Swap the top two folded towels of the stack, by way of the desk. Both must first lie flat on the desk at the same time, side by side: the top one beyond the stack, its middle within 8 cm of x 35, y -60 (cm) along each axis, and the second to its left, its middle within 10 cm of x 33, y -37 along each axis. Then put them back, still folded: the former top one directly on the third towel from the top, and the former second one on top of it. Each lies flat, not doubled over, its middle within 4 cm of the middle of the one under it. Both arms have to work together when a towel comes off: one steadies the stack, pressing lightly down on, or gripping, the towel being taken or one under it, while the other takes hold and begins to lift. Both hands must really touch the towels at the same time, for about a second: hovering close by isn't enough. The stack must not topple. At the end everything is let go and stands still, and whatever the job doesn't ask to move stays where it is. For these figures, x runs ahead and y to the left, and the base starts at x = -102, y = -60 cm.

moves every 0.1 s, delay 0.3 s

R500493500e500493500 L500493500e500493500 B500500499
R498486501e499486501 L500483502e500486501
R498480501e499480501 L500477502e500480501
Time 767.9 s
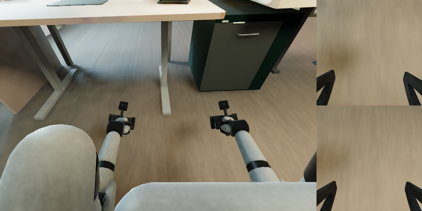C544 R585659381511567573599484500089e573604265 L446659383489567574598520497089e455604266

R499478500e500478500 L500476502e500478501
R499478500e500478500 L500476502e500477501
R499478501e500478501 L500476502e500477501
R498478501e499478501 L500475502e500477501
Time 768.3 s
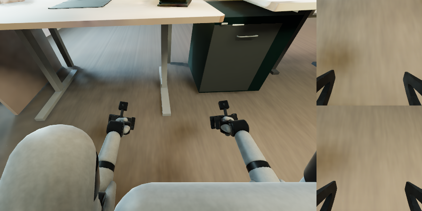C544 R587656385510567573599484501089e576602268 L448656384488567573598520498089e458601268

R498478501e500478500 L500476501e500478500
R498478500e500478500 L500476501e500478500
R499478500e500478500 L500476502e500477501
R499478500e499478500 L500476502e500477501
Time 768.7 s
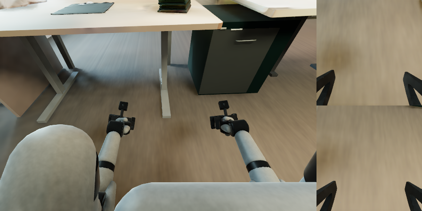C544 R582658381510567573599484501089e571604265 L443658381488567573598520498089e453603265

R499477501e500478501 L500475502e500477501
R498478501e500478501 L500476501e500477501
R499478501e500478500 L500475502e500477501
R499477500e499478500 L500475502e500477501
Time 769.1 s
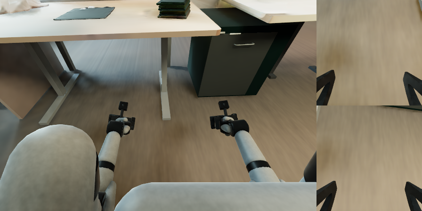C545 R586660382510567573599484500089e575606265 L447660382488567574598520497089e457606266

R499477500e500478500 L500476502e500477501
R499478501e500478501 L500476502e500477501
R498478501e500478501 L500476502e500478501
R498478501e499478500 L500476501e500478500
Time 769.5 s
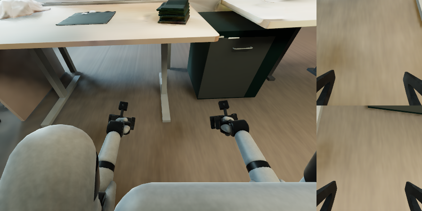C545 R584657381511567573599484500089e572603264 L445657383489567574598520497089e454603266

R499478500e499478500 L500476501e500477500
R499478500e500477500 L500476502e500477501
R499478500e500477500 L500475502e500477501
R499478501e500478500 L500475502e500477501
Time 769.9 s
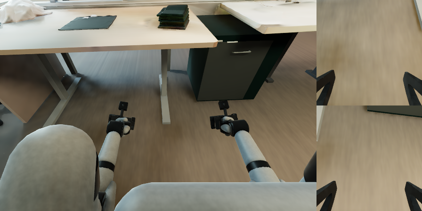C544 R583659383512567573599484499089e570605266 L444659385490567574598520496089e452605269

R498477501e499478501 L500476501e500478501
R498477501e500478500 L500476501e500478500
R499478500e500478500 L500476502e500477501
R499478500e500478500 L500476502e500477501
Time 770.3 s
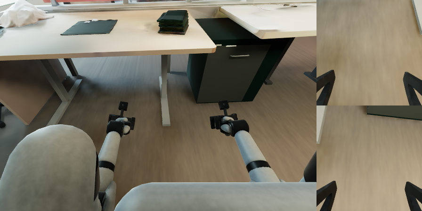C545 R585661381511567573599484500089e573606264 L446660382489567574598520497089e455606265

R499478501e499478501 L500475502e500477501
R499477501e499478501 L500476501e500477501
R498477501e500478500 L500476502e500477501
R498478500e500478500 L500475502e500477501
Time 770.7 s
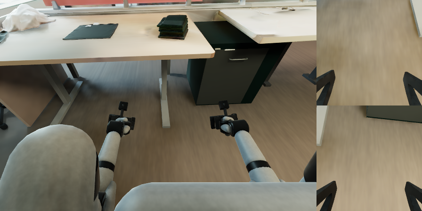C545 R587659381510567573599484500089e576604264 L448658381488567574598520497089e457604264

R499478500e500478500 L500476502e500478501
R499478501e500478501 L500476502e500478501
R499478501e500478501 L500475502e500477501
R499477500e499478500 L500475501e500477500
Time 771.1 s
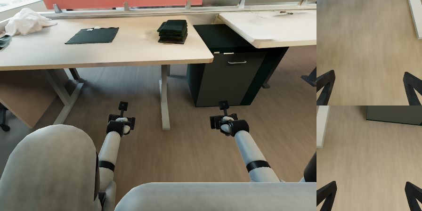C545 R588659379511567573599484500089e577605263 L449659380489567574598520497089e459605263

R499477500e499478500 L500476501e500477501
R498478501e500478501 L500476502e500477501
R498478500e500478500 L500476502e500478501
R499478500e500478500 L500475502e500477501
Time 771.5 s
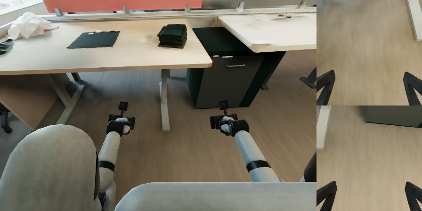C545 R585661381510567573599484500089e574606264 L446660382488567574598520497089e456606265

R499477501e500478501 L500475502e500477501
R498477501e499478501 L500475502e500477501
R499478501e499478501 L500476501e500477501
R499478500e500478500 L500476501e500477501
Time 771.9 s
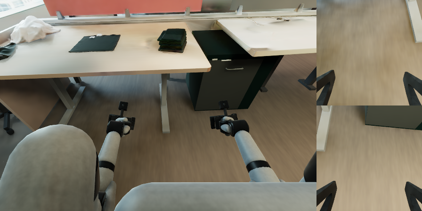C544 R583657381511567573599484500089e571603264 L444657382489567574598520497089e453603266

R499478500e500478500 L500477501e500478500
R498478501e500478500 L500476502e500478501
R498478501e500478501 L500476502e500478501
R499477501e500478500 L500477501e500477500
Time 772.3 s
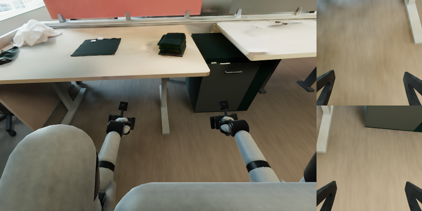C545 R587660380510567573599484501089e576605264 L448659380488567573598520498089e458605264

R499478500e499477500 L500477501e500477500
R498478500e499477500 L500476501e500477500
R498478500e500478500 L500476501e500477500
R499478500e500478500 L500477501e500478500
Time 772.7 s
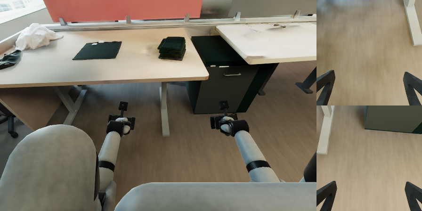C544 R586656384510567573599484500089e575602267 L447656384488567574598520497089e457601267

R499478500e500478500 L500477501e500478500
R499478501e499478501 L500476501e500478500
R499477501e499478501 L500476501e500477500
R498478501e500478500 L500476501e500477501
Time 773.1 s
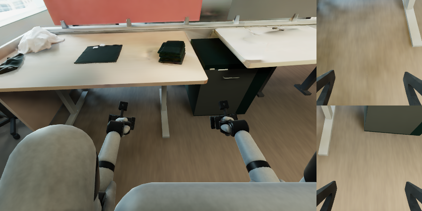C545 R584663381511567573599484500089e573609264 L445663381488567574598520497089e455608264

R498478500e500477500 L500476501e500477501
R499478500e500478500 L500476501e500477501
R499483501e500484500 L500482501e500484501
R499491501e500491501 L500489502e500491501
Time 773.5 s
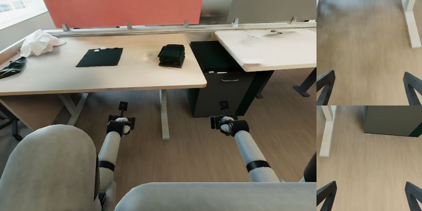C544 R586659383510567573599484501089e576605266 L447659382488567573598520498089e458605265

R499496501e499496500 L500495502e500496501
R499499500e499498500 L500497501e500498501
R498499500e499498500 L500498501e500498500
R498498501e500498500 L500498501e500498500
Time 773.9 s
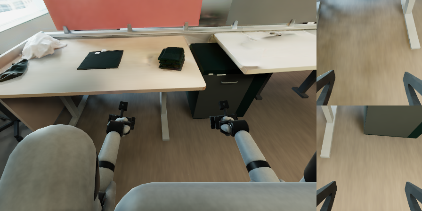C545 R582657382510567573599484501089e571603265 L443657382488567574598520497089e452603265

R498498501
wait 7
R494489498499494500487 L505492496501507503500
R487478496499488501487 L509486492502514507500
R485472495499485501479 L510483489503518509500
R487476492498486500487 L509488486502518510500
R485478490497485501479 L510487487502518510500
R485477491497485501487 L511484489503519509500
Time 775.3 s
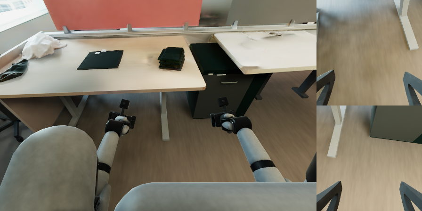C545 R578650382502567574598486510072e575602264 L445652382494564577596525487089e448602262

R487476493498485500479 L510483489503519509500
R486474495498485500487 L510485487503518509500
R486471495499485500479 L513486487502518509500
R487471495499485500487 L513486487502519509500
